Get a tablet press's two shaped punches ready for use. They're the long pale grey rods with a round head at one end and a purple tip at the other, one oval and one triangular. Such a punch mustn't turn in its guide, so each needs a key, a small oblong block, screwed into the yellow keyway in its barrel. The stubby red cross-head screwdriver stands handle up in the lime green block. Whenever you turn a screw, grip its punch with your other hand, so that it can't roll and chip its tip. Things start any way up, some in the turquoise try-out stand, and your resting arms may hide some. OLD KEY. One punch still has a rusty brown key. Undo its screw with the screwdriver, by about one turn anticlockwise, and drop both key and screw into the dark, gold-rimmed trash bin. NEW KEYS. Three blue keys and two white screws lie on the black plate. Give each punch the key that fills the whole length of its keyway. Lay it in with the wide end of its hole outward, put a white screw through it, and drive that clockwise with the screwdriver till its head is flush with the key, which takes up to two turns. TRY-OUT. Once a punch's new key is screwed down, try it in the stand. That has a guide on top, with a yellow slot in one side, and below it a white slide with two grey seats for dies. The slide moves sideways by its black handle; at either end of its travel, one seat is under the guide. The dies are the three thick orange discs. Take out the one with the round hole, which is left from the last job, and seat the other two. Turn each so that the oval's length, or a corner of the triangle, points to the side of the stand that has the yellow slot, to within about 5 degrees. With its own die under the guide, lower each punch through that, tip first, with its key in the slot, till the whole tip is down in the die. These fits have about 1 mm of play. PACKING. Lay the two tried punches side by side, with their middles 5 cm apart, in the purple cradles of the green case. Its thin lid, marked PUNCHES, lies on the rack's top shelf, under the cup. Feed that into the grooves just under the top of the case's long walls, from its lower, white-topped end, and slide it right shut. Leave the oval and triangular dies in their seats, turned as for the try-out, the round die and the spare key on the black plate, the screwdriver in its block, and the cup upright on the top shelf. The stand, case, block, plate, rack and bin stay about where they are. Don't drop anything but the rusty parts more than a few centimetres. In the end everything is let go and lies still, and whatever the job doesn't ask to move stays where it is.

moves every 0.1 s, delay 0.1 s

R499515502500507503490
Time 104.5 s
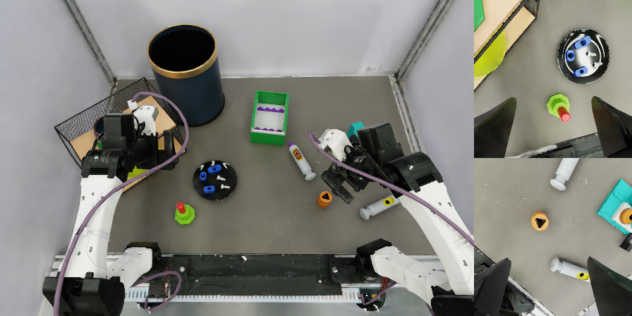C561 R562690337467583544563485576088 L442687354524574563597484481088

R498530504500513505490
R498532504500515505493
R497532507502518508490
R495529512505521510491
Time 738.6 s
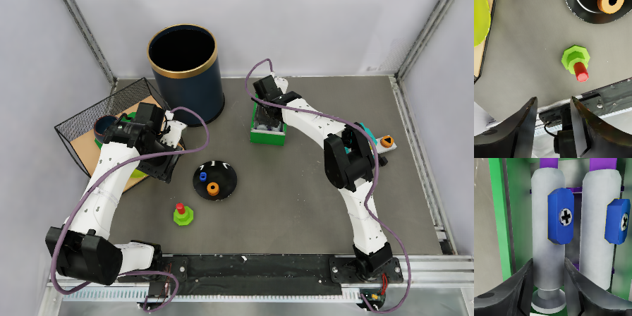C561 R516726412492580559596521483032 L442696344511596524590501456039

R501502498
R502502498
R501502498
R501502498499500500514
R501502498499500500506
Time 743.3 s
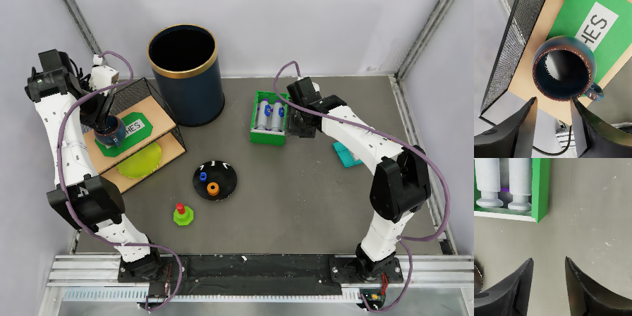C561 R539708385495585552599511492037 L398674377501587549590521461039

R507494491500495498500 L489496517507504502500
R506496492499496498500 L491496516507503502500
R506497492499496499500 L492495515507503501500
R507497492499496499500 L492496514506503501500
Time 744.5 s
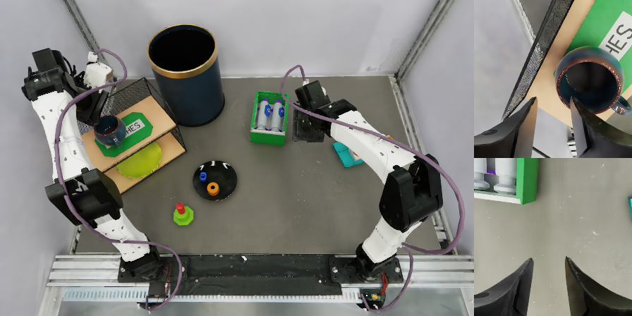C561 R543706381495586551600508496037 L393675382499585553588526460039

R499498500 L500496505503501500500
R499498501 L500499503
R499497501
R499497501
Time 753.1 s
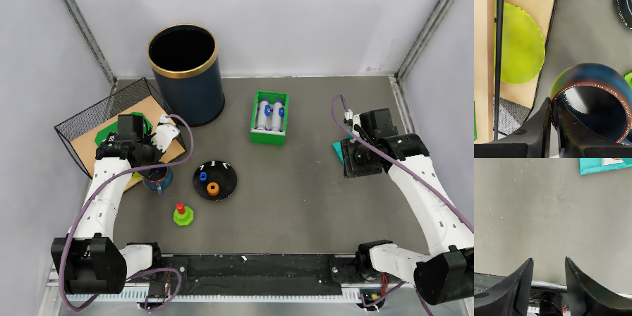C561 R573699346493591542599500516037 L429707358509587549576526440007

L512537513507503496493
L511535515507503496493
L510530516507502496493
L510523516507502496493
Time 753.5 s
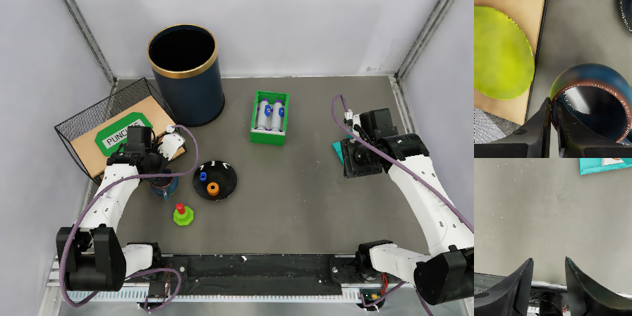C561 R573699346493591542599500516037 L430720359510587548575525439007

L510517515508502496493
L509514513507502496493
L508512510506502496493
L508510509505502496493
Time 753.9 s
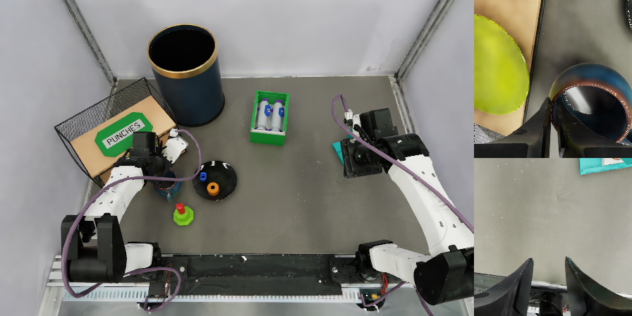C561 R573699346493591542599500516037 L431726361510586550575526439007

L508508507505502496493
L508508505504502496493
L508508504504502496493
L508509504504502496493
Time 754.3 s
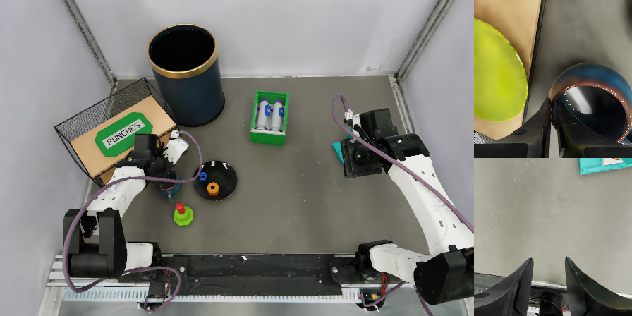C561 R573699346493591542599500516037 L431729362510586551575527439007

L508507503503502496493
L508505502503502496493
L508505500501502496493
L507505498501502496493
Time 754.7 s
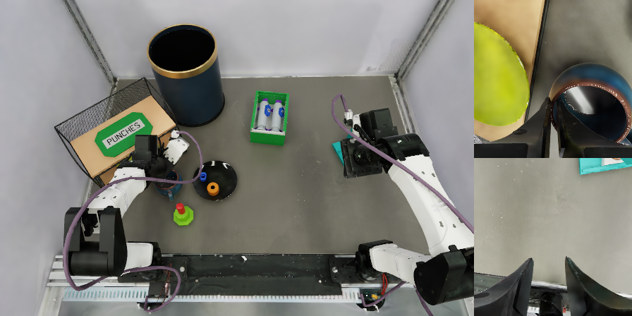C561 R573699346493591542599500516037 L431729363510584553575529440007

L507505498501502496493
L507505498500502496493
L507505497500502496493
L506505495499502497493
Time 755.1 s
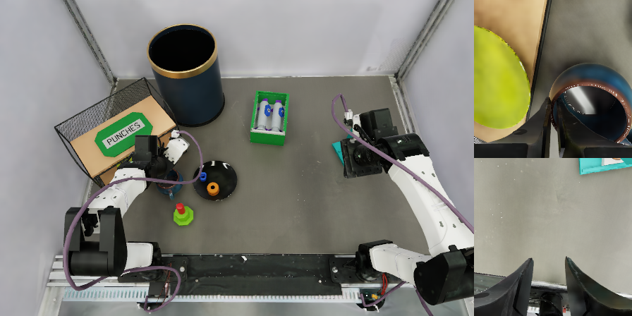C561 R573699346493591542599500516037 L432729364512583555575529440007

L505505495498501497493
L504505494498501498493
L504505494498501498493
L504505494498501498493
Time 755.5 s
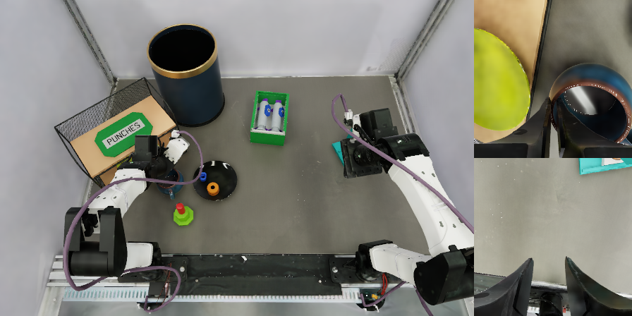C561 R573699346493591542599500516037 L432729364512582555575529440007

L504505494497501498493
L504505494497501498527
L504505494497501498527
L502504494497501499525
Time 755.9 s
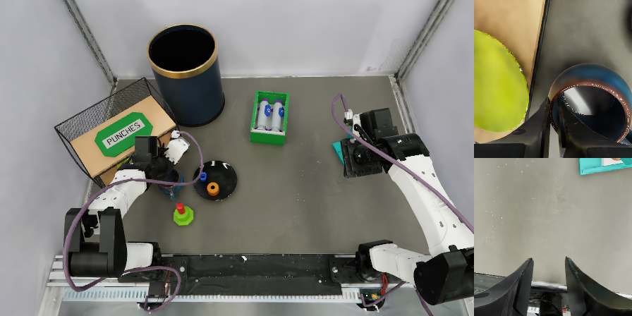C561 R573699347493591542599500516037 L434731363516583553575525438031

L496498501
L494495504501498503500
L494495504501498503500
L494495504501498503500
L494495504501498503500
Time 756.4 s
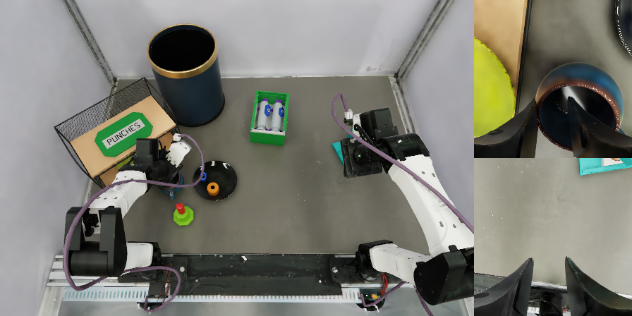C561 R573699347493590542599500516037 L434731362517584552575523438033

L494495505502499503500
L495495505502499502500
L497496505
L498496505
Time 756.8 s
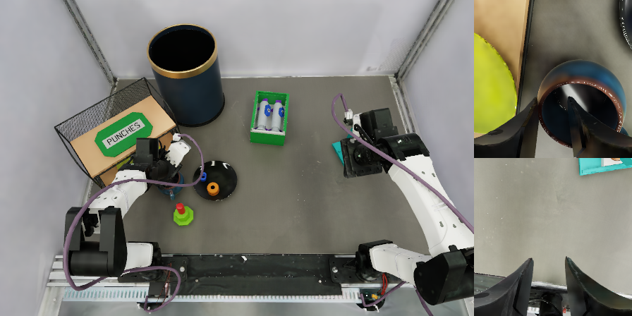C561 R573699347493590542599500516037 L433731362515584552575524438033

L499497504
L499497504
L500498503
L501498503
L501498503
L501498503
L500498503
L501499503
L501499502
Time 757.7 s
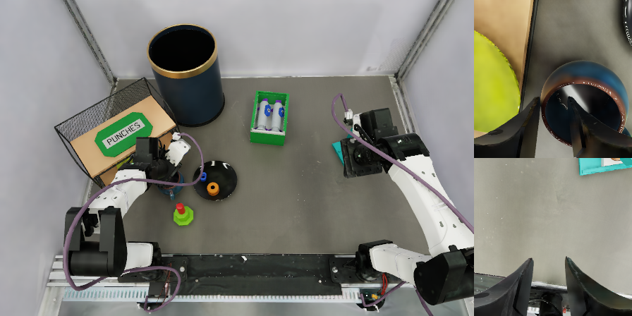C561 R573699347493590542599500516037 L433730363514584553575526439033

hold
hold
hold
hold
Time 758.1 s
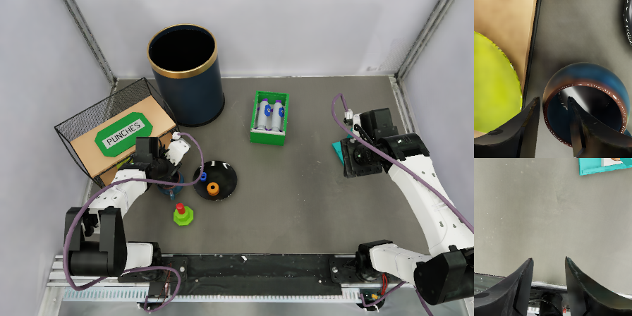C561 R573699347493590542599500516037 L433730363515583553575526439033

L503485496
L505469493500499500500
L506450494499496500500
L507439493498493500500
L506437493495487499500
L503441490491483499500
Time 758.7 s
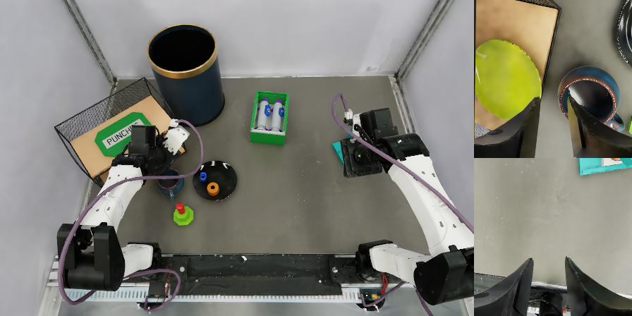C561 R573699347493590542599500516037 L436710367514579560576530443033

L498443492489477499494
L494444495489474499494
L487454500488470498492
L482462501488468497500
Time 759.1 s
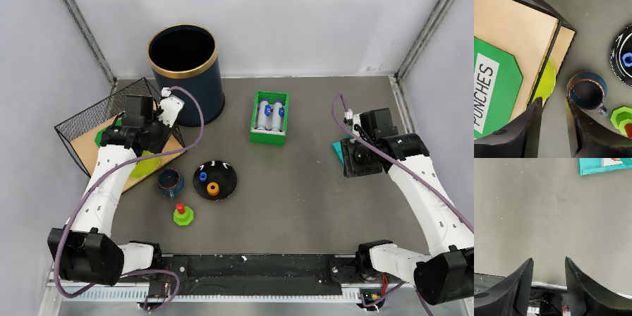C561 R573699347493590542599500516037 L437686372506578563586527458027

L476475504489467497493
L471484507491467497495
L465496510493466497493
L461503513494466496500
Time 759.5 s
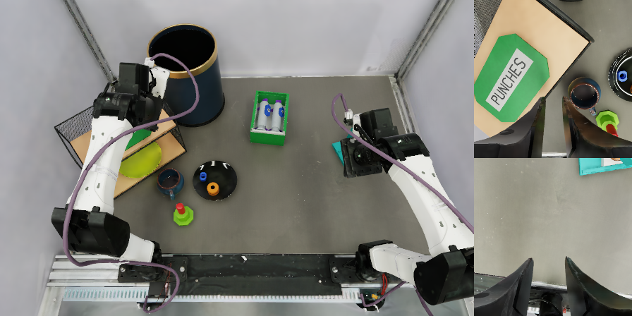C561 R573699347493590542599500516037 L432676379493580560596522481020

L460511516497467496494
L460516519498468495500
L471515512499476497500
L472514517502476497495
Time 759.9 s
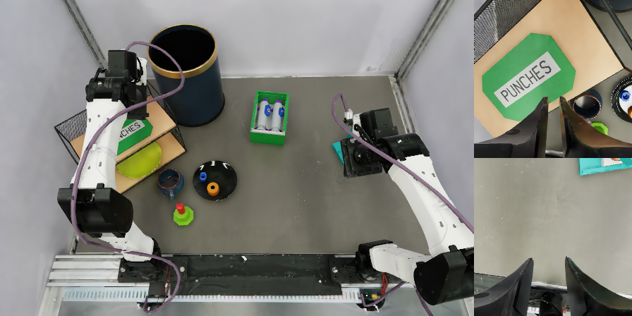C561 R573699347493590542599500516037 L421679385481582554598517508014

L472515521504476497495
L475511519505479497500
L470515523505477497500
L473514522506477497500
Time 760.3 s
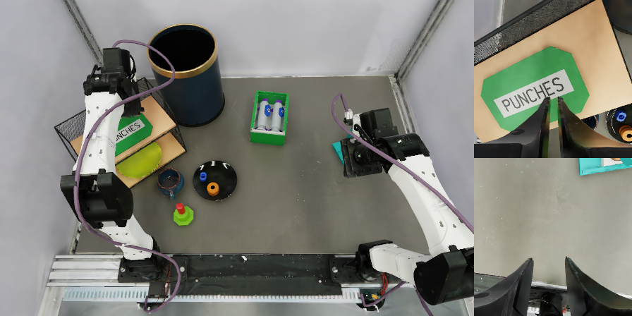C561 R573699347493590542599500516037 L415683390475582552596513525010

L476511521506479497500
L477510520506479497500
L480507518506480497500
L482505516506480497500
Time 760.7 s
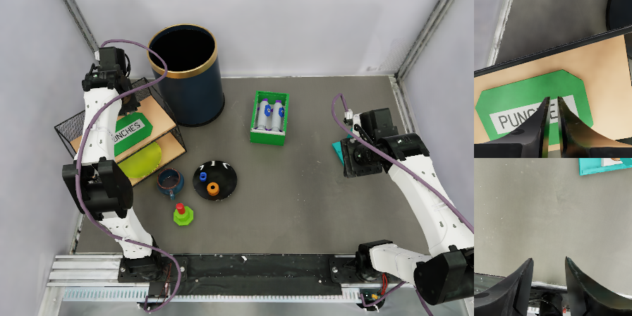C561 R573699347493590542599500516037 L410687397471581551591507541010

L483505513505482498500
L486506510504484499490
L488507507503486499490
L489508506503488499495
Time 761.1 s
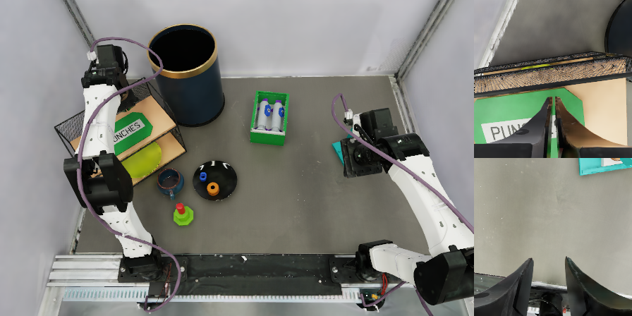C561 R573699347493590542599500516037 L408688400467580551586503551000

L489509506503488500500
L489510506503488500500
L490510504501490500500
L491511501499492501500
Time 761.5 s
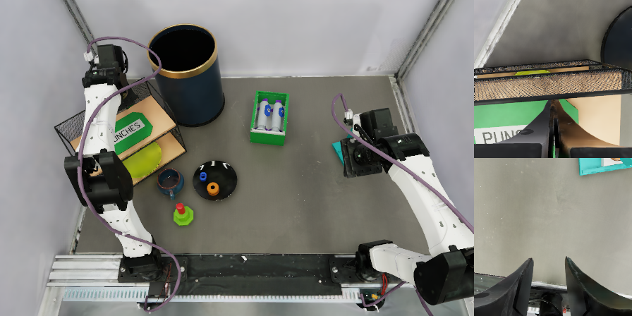C561 R573699347493590542599500516037 L407689402466578552583499556000

L491510498498493501500
L491508498499494501500
L491506497499495502500
L491506497499495502500
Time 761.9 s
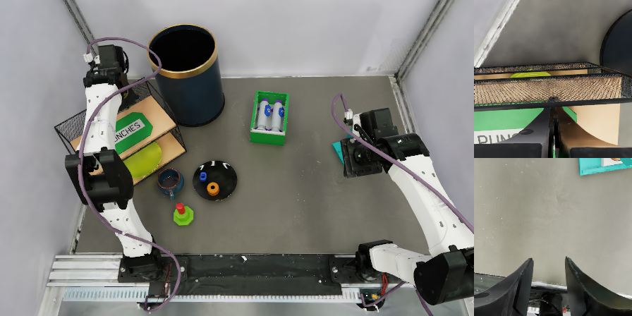C561 R573699347493590542599500516037 L407690403465578552581498558000

L493507497498496502500
L495507497498497501500
L498507497
L499506497
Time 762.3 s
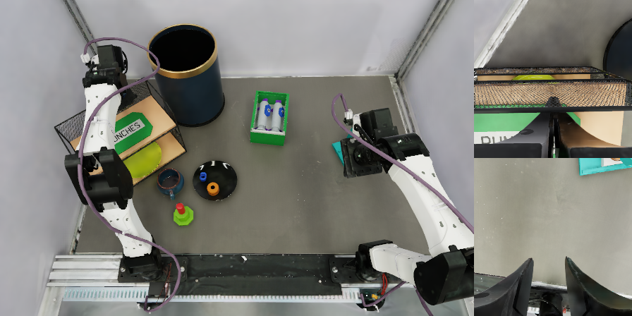C561 R573699347493590542599500516037 L405690403462578550579500561000

L500504498
hold
hold
hold
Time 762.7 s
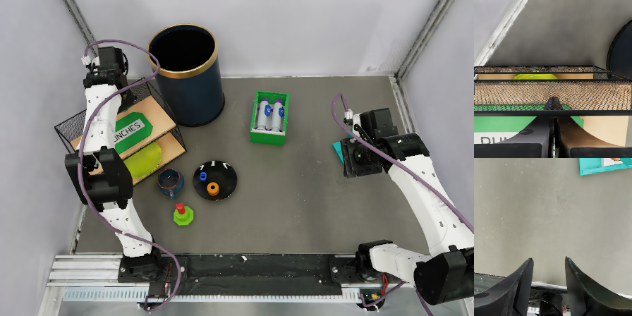C561 R573699347493590542599500516037 L405691402462578549579500561000

L501503500
L501506501
L501508501
L501507501
L501505502
L501504502
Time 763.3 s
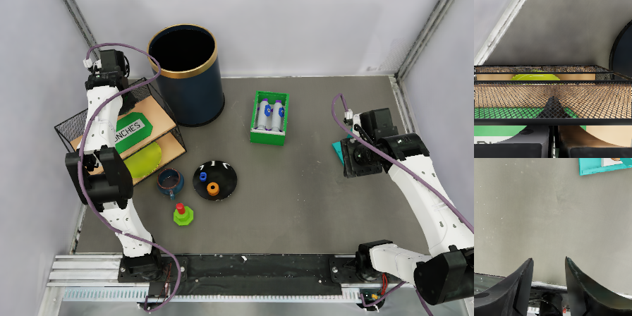C561 R573699347493590542599500516037 L405695402462579548579501561000

L501502502
hold
hold
L502501500
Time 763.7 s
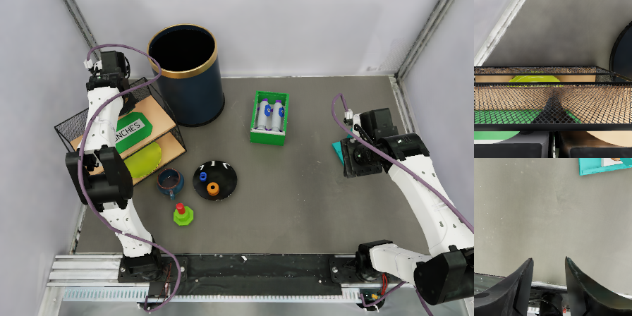C561 R573699347493590542599500516037 L404695402462579549579501561000

L502501500
L502501500
L502501499
L502501499
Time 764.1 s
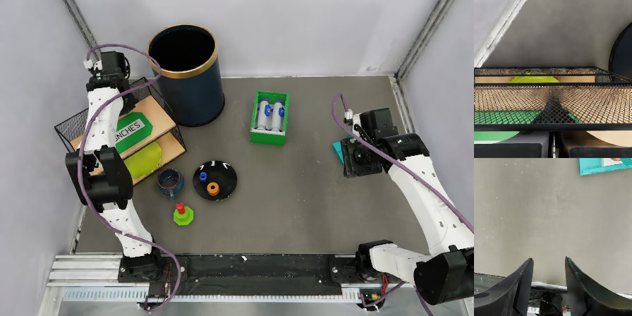C561 R573699347493590542599500516037 L404695403461578549579500561000

L502501499
L502501499
L502501499
L502501499
L501501498
L501501498
L501503498
L501504499
L501504499
